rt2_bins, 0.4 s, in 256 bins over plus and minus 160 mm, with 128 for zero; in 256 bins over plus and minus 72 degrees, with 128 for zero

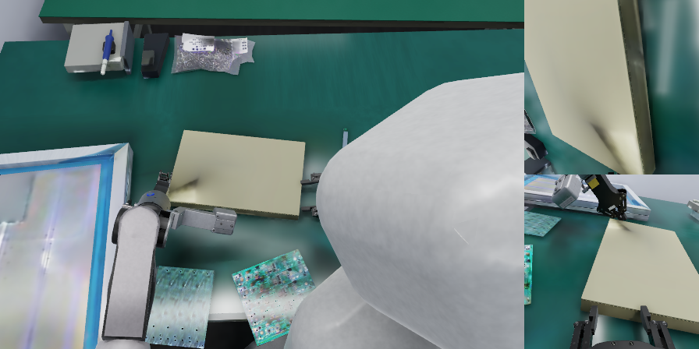R 307 -168 26, 64 70 -31, 76 -63 15, 52. L 521 58 33, 60 -36 -71, -39 65 -66, 3. Camera 41 178 852, 39 -32 -87, -63 -78 0

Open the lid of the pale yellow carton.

0 128 128 137 129 127 127 64 128 128 141 128 128 128 246
